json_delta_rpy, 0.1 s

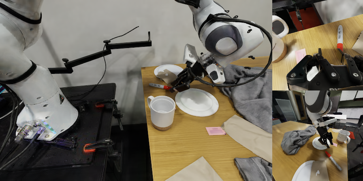R 491 134 58, -63 25 -74, 36 93 1, 46. Camera 327 -358 459, -2 78 -63, 99 -5 -9

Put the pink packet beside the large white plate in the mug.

{"arm": {"position": {"x": -2.8, "y": -11.5, "z": -3.9}, "rotation": {"roll": -0.3, "pitch": -0.6, "yaw": 2.0}}}
